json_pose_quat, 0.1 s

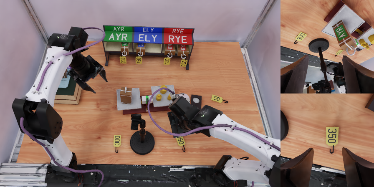R 168 -144 100, 39 13 -91, 28 -96 -2, 52. L 310 195 222, 11 -21 -97, 70 -68 22, 58. Camera -164 16 965, 50 1 -86, 2 -100 0
{"right": {"position": [0.168, -0.144, 0.100], "rotation": [0.039, -0.968, -0.137, -0.206], "gripper": 0.052}, "left": {"position": [0.310, 0.195, 0.222], "rotation": [0.119, 0.917, 0.380, 0.008], "gripper": 0.058}}

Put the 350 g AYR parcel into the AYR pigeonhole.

{"right": {"position": [0.155, -0.154, 0.062], "rotation": [0.028, -0.968, -0.130, -0.214], "gripper": 0.053}, "left": {"position": [0.319, 0.142, 0.215], "rotation": [0.156, 0.819, 0.540, -0.114]}}
